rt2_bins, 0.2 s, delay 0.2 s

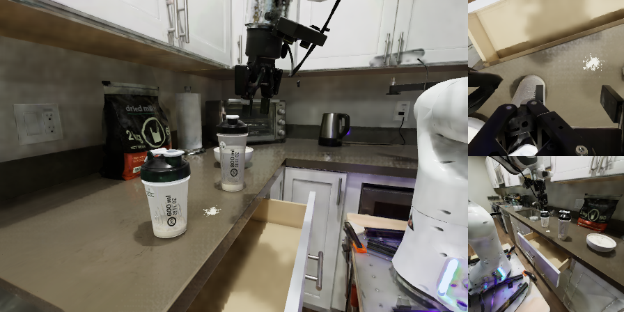R 380 15 239, 13 -10 -99, 33 94 -5, 63. Camera 228 524 261, 36 -90 -23, -93 -37 0

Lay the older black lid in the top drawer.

0 149 102 134 133 129 76 72
